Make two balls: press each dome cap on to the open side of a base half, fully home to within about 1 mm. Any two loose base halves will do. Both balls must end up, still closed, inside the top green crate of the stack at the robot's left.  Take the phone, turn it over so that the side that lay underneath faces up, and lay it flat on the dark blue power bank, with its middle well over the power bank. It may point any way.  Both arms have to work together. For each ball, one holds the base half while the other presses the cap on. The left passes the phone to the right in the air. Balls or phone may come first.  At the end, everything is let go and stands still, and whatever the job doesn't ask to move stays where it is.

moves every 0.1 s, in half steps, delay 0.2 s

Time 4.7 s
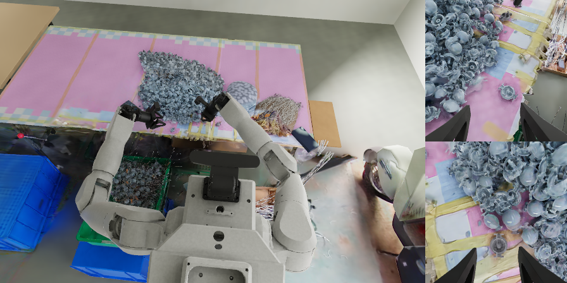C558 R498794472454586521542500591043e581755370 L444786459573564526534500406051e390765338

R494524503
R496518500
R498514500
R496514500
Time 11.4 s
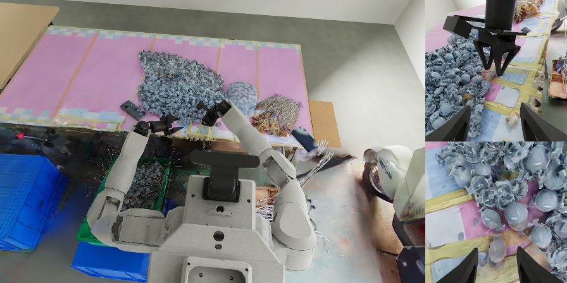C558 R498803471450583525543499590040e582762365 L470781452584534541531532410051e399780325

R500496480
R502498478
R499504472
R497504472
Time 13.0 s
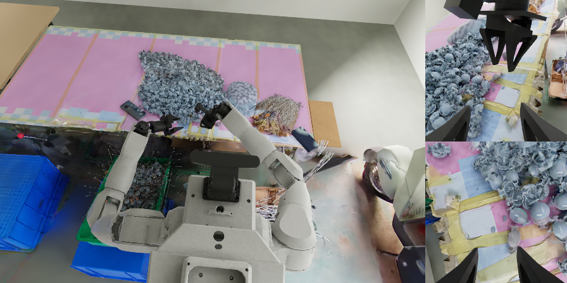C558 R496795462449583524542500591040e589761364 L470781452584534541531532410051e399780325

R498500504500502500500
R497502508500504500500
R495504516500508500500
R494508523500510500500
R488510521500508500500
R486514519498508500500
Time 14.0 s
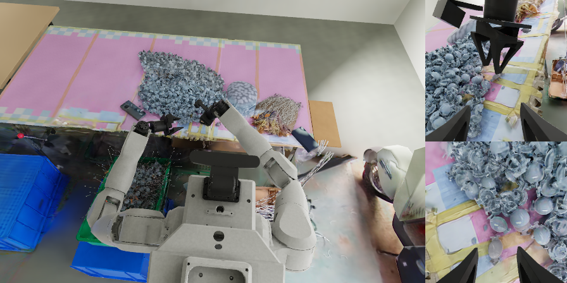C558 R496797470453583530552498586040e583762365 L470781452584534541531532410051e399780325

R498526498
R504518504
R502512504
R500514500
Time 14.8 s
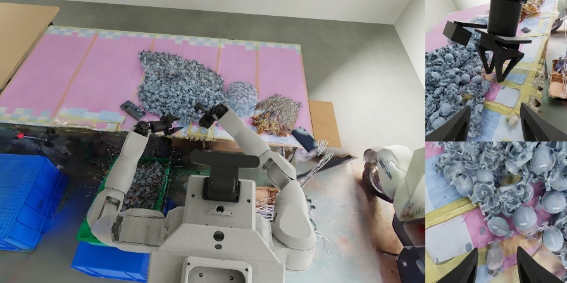C558 R495803470453583530552499585040e582762364 L470781452584534541531532410051e399780325

R498504498500500500484
hold
hold
hold
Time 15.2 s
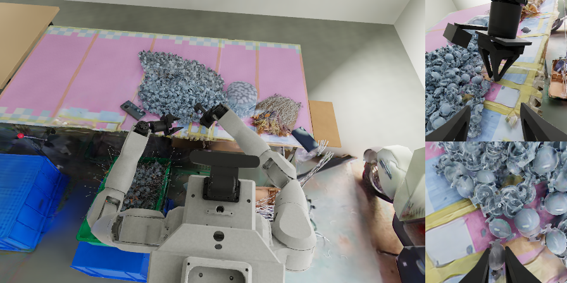C558 R495803470452583530552499585016e582762365 L470781452584534541531532410051e399780325

R500502500500500500507
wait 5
R502500500500500500505
R502498500
R502494498
R500490496
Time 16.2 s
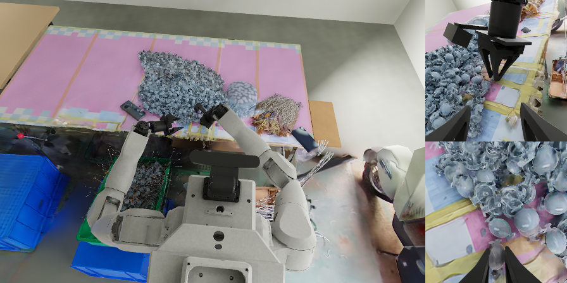C558 R495803470452583530552499585016e583762365 L470781452584534541531532410051e399780325

R499488490500492500500
R495486484500486500500e523478512
R492482477500474500500
R489478471500466500500
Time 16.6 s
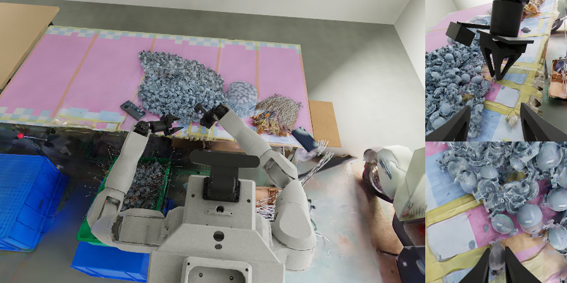C558 R495803468452583528550500587016e584761365 L470781452584534541531532410051e399780325

R484478479502464500500
R475480486504462502500
R469486491504464502500
R463490491502466500500
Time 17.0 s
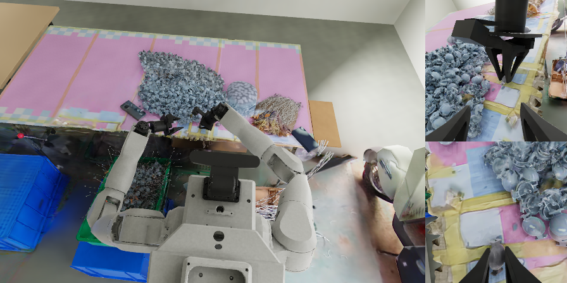C558 R492802461446583513525501597016e588754369 L470781452584534541531532410051e399780325

R467496493502476500500
R474498498502484500500
R486506499500492500500
R496510502
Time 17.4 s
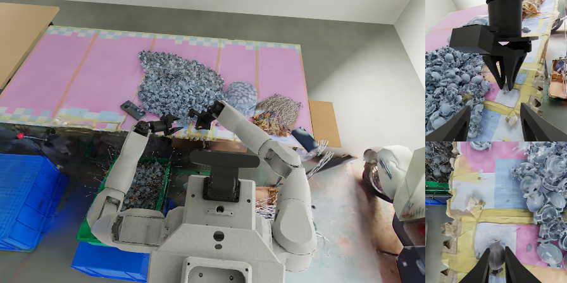C558 R487802460444583505508500600015e585750372 L470781452584534541531532410051e399780325

R496506500
R496504498
R496502498500500500530
R496500498502500500530
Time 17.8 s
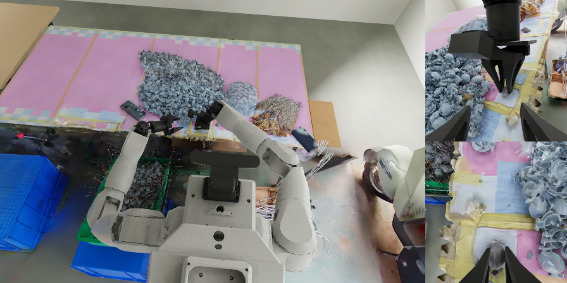C558 R487803460444583504506500600015e584750373 L470781452584534541531532410051e399780325

R496500500502500500519
R496498498
R494498497
R496500498
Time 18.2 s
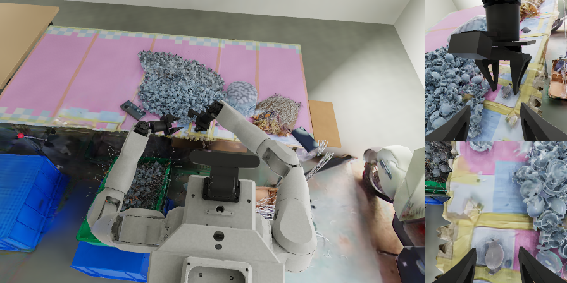C558 R487803461444583505507499600044e584750373 L470781452584534541531532410051e399780325

R496500498
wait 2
R500496500
R500490498
R500478500
R500470500
R502466502
R505462506
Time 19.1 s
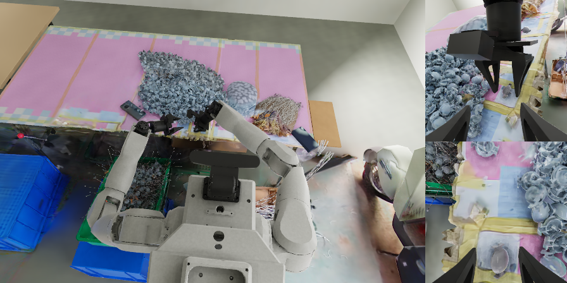C558 R485802459444583503506500600044e584749373 L470781452584534541531532410051e399780325

R503468506
R500476504
R500488502
R502492502
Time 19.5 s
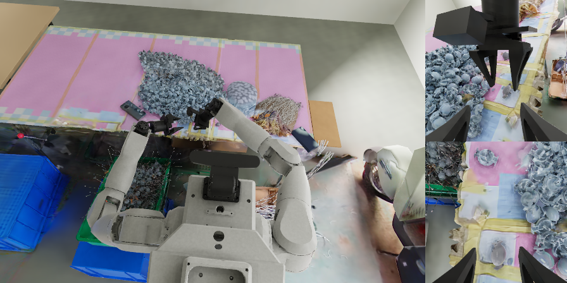C558 R486797459445583504506499600044e585748374 L470781452584534541531532410051e399780325

R502494502
R502494502
R502496502
R502496502
R500496502
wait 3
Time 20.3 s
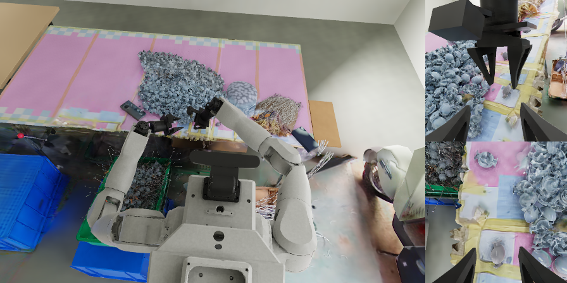C558 R486796460444583504506499600044e585747374 L470781452584534541531532410051e399780325

hold
R508498499500502502507 L502500500504504504500
R514496501500504502507 L506502501507510507500
R534492501500510502500 L512508503511524515500
R550490501502514502500 L515504509518532522500
R566490496502516504500 L510496517527538530500
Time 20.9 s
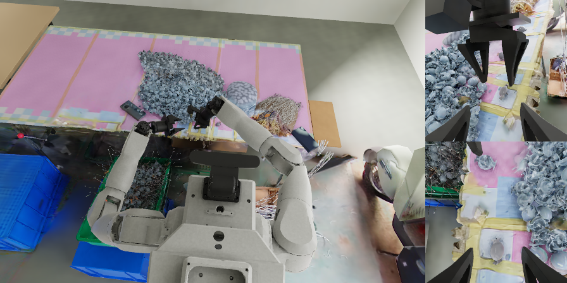C558 R487793460444582505508499600050e588747373 L472782451586536537524534409051e399779327

R576492497502520504500 L512494519529544533500
R580494495500520504500 L514496521527544536500
R578494495500520504500 L518496520527542536500
R576498495500520502500 L518494518528542538500
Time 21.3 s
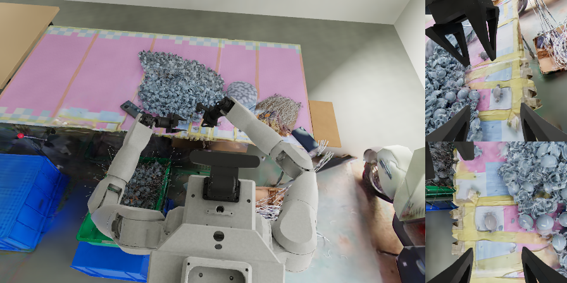C558 R501789460442580515521497598050e600750368 L476785452584552515484551416051e400773340

R574502497500520502500 L518494518526542540500
R574508497498520502500 L518496518526542540500
R576514497496522500500 L522494518526540540500
R576518499496522500500 L522496516526538542500
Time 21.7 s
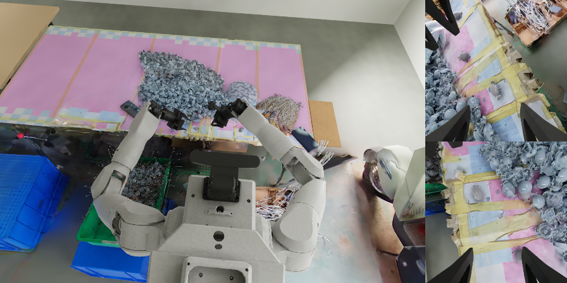C558 R515787460443579523535498594050e610753361 L479787454569573502445554436051e403766352

R574516499498522500500 L521496514524538542500
R574518499496522500500 L521496514524536544500e513454551
R574518497494522501500e537504468 L522496516524536546500e509448551
R574518499494524499500e537500470 L518494518524534548500
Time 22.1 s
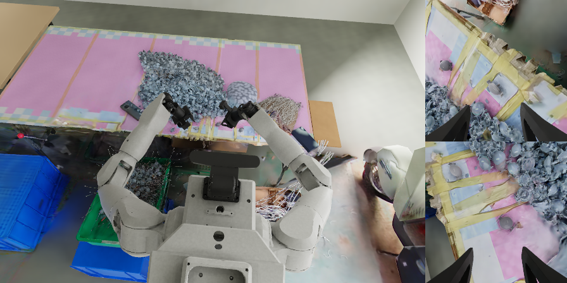C558 R529788461447579531549500587050e617755355 L483790455543590499416540462051e408760362

R578514501494524497500 L514484523526532548500
R572516501496522498500 L518492518524530546500e516452543
R566522500494520499500 L527504508520530544500e514450543
R550532495494514499500 L517508510517522537500
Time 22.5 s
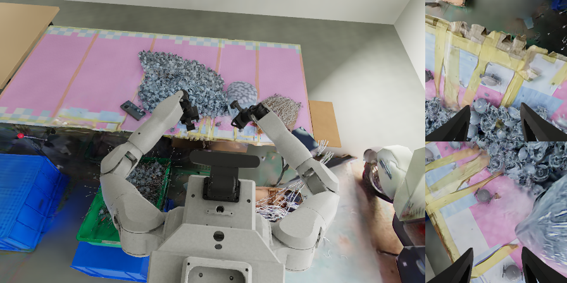C558 R544789463453580536563502578050e623756349 L485791459511599509401512488051e411753370

R538534497496510498500 L508504517516516527500
R522534500500506500500 L507512509507508511500e500470518
R508538499 L504528500501504506500e489466515
R502532498e508490501 L498514504
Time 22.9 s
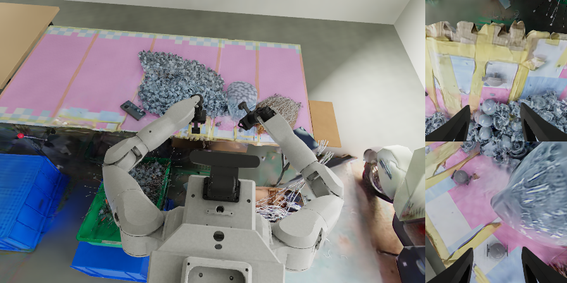C558 R552793462456581538569503573050e626756346 L488793459494598517400494500051e414749375

R502524500e512482505 L485496515
R504508502 L491498509e487472507
R513490513 L496504502e485468509
R511494509 L494496505
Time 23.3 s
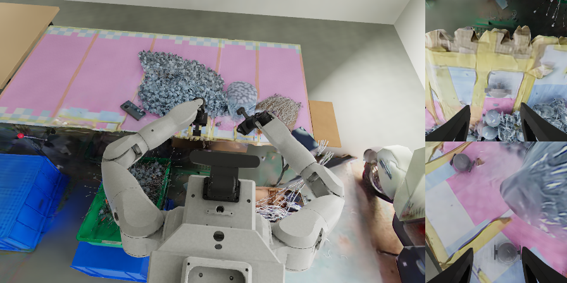C558 R550800460455582536568506573050e626756346 L489798459493598517400492501051e413744377

R504502504e504492504 L495486511
R502504502e504492504 L496494504
R504500504
R504500504
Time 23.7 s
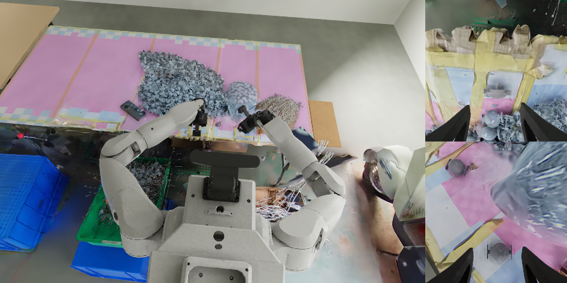C558 R551800461455582536569505573050e627755346 L488797460492598517400492501051e412741378

hold
hold
hold
hold
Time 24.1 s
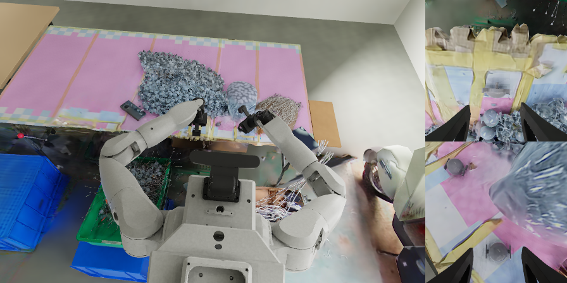C558 R552799462456582537569504572050e627755346 L488797460492598517400492501051e411741378

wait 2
R500506500 L500506502502502498500
R498512500 L498510504502504496500
R498520500498498498500 L493516507502506498500
R496526498498496498500e503484512 L490522505502508500500e488488499
R496522500e505482512 L492522503e490484503
R498506504 L490514503
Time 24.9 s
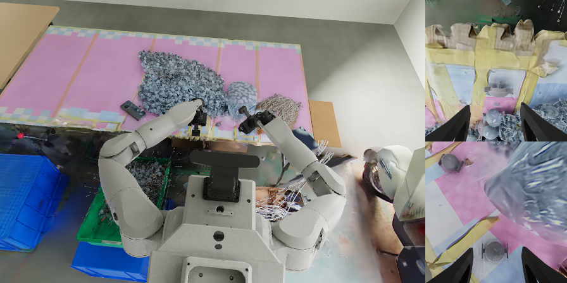C558 R552802462456582537569504572050e627755346 L489799460497598518400496504051e411741377

R503500510 L495498511
R500508504 L497502508
R498512500e505488506 L498506502
R498510498e509484507 L498506502e495480507
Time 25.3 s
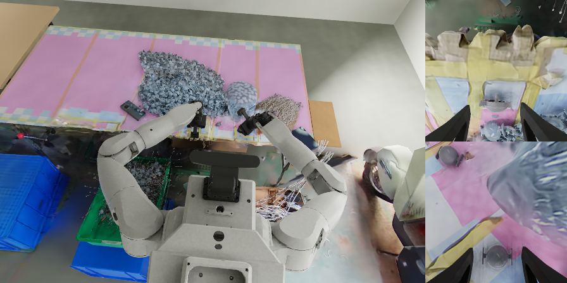C558 R552805462456582536568504573050e628753348 L488802460496598518400495506051e410740378

L500504500e495480507
R502496502 L496496504
L497490508
L498496504
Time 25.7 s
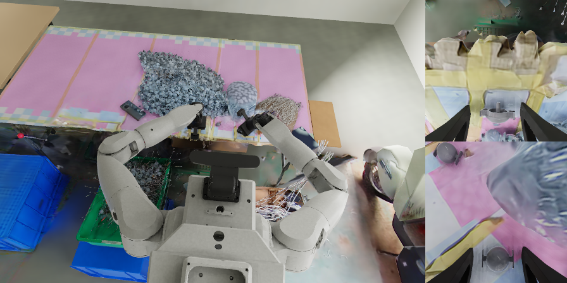C558 R551806462456582536568504573050e628751348 L488804460496598518400495506051e410738378

hold
hold
hold
hold
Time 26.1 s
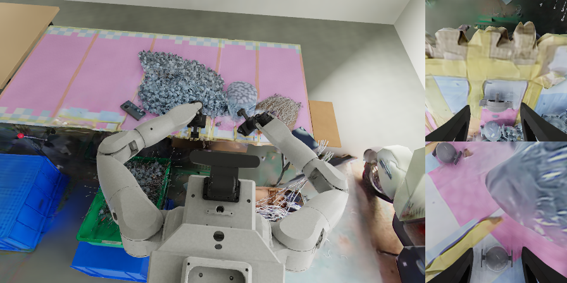C558 R551806462456582536568504573050e628751348 L488803461497598519400495506051e409738378

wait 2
R500502500 L500502498500498502500
R500502498498498502500 L498506496500496502500
R500504498 L500510496500496502500
L502514496500496502500
